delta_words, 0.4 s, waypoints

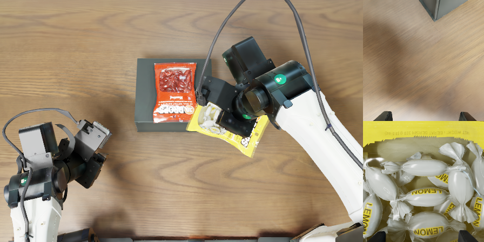R 113 707 253, -22 97 12, 40 -3 91, 44. L -182 778 188, 32 82 47, 82 0 -57, 39. Camera 903, 1 95 33, 100 -2 0

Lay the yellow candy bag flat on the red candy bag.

R left 87 down 12 away 81 tipaway 1 ccw 18 tipleft 1 close 44 L right 0 tipaway 0 open 1
